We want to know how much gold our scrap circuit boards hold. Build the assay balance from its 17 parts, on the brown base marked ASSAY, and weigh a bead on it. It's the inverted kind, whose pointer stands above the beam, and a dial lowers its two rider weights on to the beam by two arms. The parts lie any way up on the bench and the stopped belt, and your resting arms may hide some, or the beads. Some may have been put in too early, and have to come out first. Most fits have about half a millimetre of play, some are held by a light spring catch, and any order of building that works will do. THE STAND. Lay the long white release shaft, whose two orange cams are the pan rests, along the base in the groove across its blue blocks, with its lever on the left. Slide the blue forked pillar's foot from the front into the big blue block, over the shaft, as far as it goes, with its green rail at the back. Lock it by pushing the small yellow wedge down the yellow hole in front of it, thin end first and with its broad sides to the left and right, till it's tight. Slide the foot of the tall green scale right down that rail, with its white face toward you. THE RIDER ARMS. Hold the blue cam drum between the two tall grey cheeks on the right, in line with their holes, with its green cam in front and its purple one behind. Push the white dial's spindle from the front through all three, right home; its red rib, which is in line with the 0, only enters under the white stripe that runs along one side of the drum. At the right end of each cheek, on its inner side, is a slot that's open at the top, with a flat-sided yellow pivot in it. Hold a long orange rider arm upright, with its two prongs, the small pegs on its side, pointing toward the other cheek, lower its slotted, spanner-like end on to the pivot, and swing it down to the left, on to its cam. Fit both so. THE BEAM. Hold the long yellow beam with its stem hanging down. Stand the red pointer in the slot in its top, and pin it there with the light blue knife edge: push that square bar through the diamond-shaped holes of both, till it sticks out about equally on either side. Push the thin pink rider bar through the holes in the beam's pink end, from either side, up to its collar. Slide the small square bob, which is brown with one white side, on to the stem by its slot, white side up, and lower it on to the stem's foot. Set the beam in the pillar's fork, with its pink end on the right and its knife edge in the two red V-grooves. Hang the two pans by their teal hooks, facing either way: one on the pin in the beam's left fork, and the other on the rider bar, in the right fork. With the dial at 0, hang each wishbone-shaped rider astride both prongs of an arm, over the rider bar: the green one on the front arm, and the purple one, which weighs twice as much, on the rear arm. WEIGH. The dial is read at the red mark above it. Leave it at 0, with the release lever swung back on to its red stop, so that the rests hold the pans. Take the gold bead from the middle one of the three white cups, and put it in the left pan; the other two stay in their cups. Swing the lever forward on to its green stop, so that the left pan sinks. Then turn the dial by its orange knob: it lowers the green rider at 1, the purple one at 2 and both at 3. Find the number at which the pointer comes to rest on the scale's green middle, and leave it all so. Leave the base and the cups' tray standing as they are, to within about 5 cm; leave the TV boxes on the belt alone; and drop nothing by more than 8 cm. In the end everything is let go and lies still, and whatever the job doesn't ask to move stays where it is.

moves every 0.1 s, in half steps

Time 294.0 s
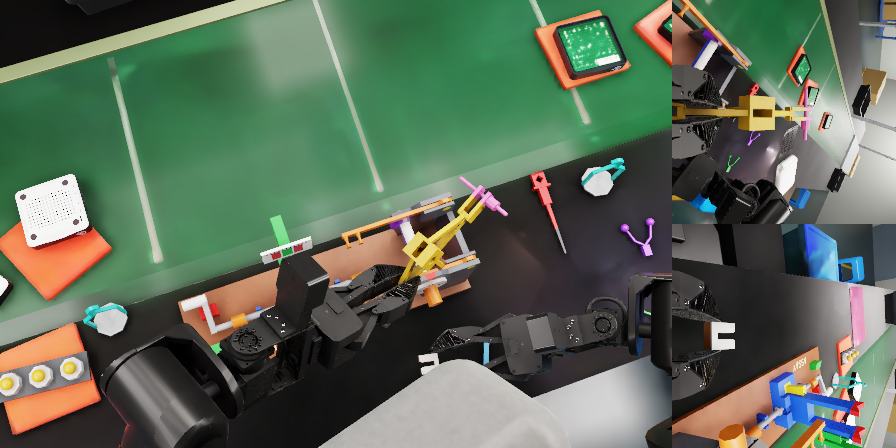C573 R536769277415551488486500599028e640669266 L526719300576542549563470428008e436713206

L511474512516510501493e483490514
L514468509520516502493e481488519
L517464505524520503493e478484525
L521460500527524506493e475480528
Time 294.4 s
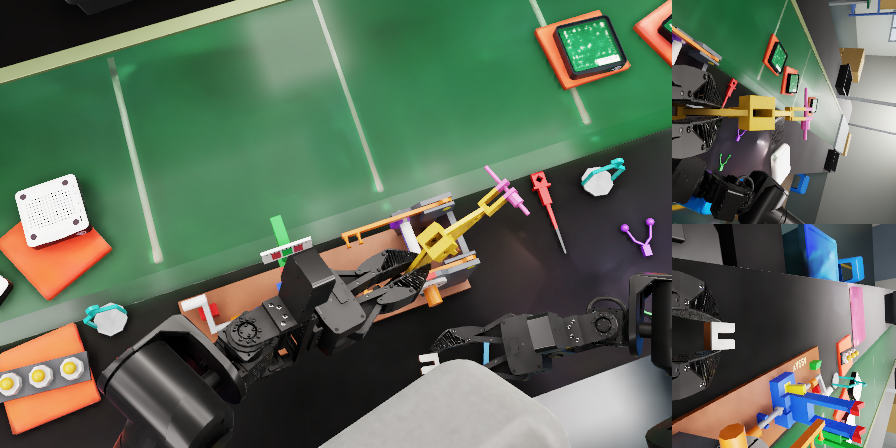C573 R536769277415551488486500599028e640669266 L529712302581535547555482418008e432711209

L523462493529530509493e472478531
L522464484532534512493e472474531
L516476474535538517493e468472528
L514490462533542523493e468470530
